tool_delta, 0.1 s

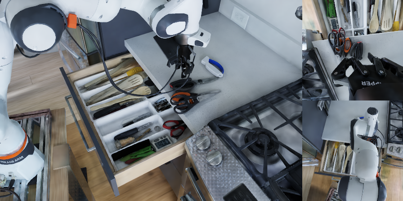R 121 708 776, 0 100 3, -39 -3 92, 52. Camera 798, 0 75 66, 100 0 0

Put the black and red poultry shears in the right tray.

R478502515503501503499
